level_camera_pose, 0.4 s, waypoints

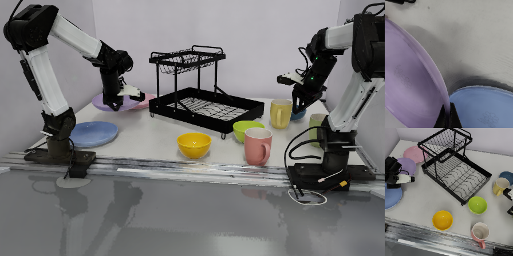R 346 356 1023, -23 93 29, -71 4 -71, 37. L -287 405 1179, -6 87 49, 12 49 -86, 4. Camera 498, 0 38 92, 100 0 0
R586589506477593529429504429037 L428601545494587549512549414004

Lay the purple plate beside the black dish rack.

R586589506477593529429504429036 L443603517514589544469546417000
